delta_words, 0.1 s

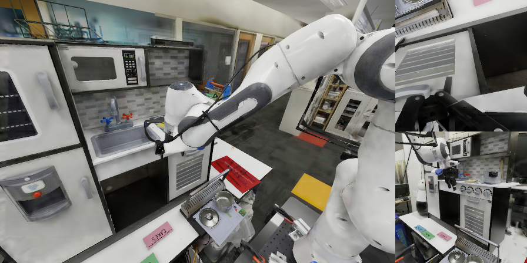R -86 439 557, -13 96 23, -93 -4 -38, 87. Camera 907, 3 48 88, 100 -6 0

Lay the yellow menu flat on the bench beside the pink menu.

R right 24 up 68 away 23 tipaway 3 ccw 13 open 1
